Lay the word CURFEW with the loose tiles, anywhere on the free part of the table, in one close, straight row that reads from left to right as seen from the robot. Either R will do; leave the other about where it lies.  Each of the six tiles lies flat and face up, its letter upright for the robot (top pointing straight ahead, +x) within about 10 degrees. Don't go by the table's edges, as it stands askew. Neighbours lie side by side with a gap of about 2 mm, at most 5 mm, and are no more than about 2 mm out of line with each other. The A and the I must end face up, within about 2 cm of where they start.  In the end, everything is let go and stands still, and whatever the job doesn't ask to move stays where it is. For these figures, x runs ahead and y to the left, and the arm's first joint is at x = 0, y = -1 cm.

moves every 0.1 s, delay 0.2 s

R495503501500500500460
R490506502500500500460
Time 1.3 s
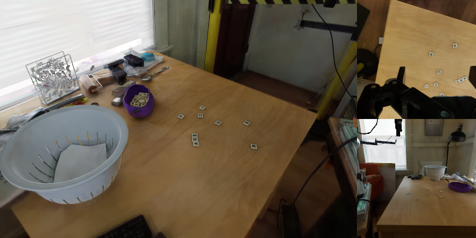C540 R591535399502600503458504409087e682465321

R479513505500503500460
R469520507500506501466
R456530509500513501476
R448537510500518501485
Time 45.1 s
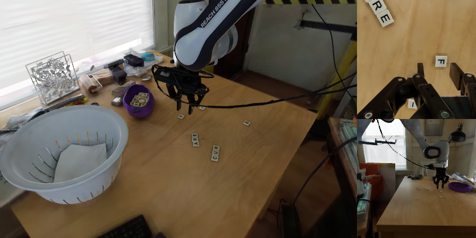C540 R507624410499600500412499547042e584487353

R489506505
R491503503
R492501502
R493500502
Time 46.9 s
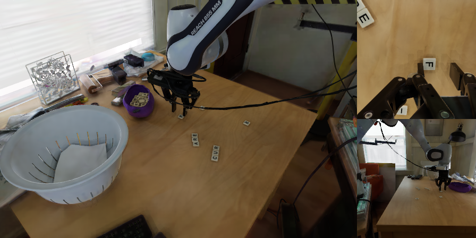C540 R504627412499600500413499549042e580492355

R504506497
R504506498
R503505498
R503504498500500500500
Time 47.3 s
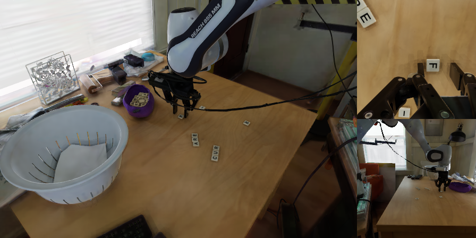C540 R505629412500600500413500549042e580492355

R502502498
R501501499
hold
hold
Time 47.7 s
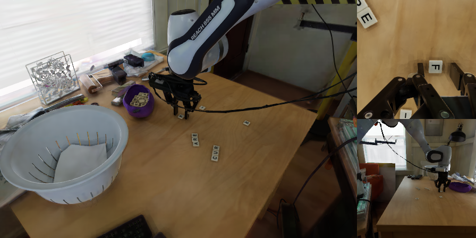C540 R505630412501600499413501549042e580493355

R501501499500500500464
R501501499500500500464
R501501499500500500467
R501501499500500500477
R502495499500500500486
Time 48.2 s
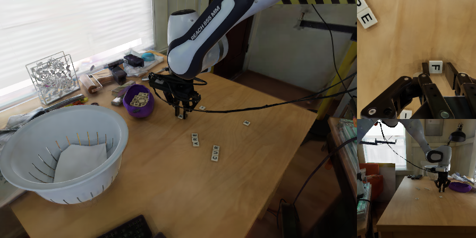C540 R505630412501600499413501549020e580493355

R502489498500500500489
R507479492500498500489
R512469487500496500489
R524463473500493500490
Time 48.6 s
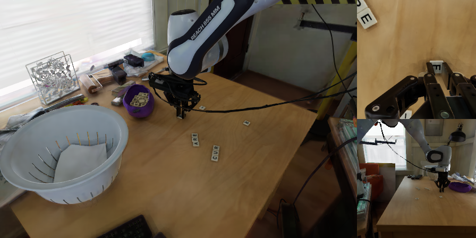C540 R505630412501600499413501549017e580491355

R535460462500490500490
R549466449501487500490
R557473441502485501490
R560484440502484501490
